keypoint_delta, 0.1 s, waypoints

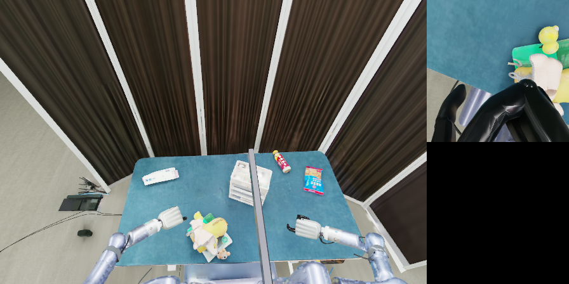R 399 1108 360, 2 94 34, -100 1 4, 90, tips -21 76 132, -28 150 138, -33 83 83, -47 78 71, -63 78 62. L -219 1071 366, 0 100 -1, 89 0 45, 83, tips 18 78 130, 28 146 138, 35 82 82, 45 77 65, 61 80 55. Camera 1289, -2 78 63, 100 3 0

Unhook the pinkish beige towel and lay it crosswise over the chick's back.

R500500499505500502495500501t500501499i500499500l500500500 L465494500507501508489500494t500499501i500502500
